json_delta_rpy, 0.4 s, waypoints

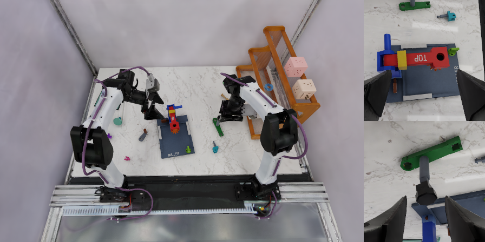R 344 -169 106, -1 1 -100, -99 17 1, 49. L 319 120 221, -1 -91 -41, -99 -6 15, 85. Camera -167 28 953, 50 0 -87, -1 -100 -1

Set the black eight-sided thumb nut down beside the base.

{"right": {"position": {"x": -0.6, "y": 1.5, "z": -8.6}, "rotation": {"roll": 0.0, "pitch": -0.3, "yaw": 0.2}}, "left": {"rotation": {"roll": 0.0, "pitch": 0.1, "yaw": -0.1}, "grip": 1.00}}
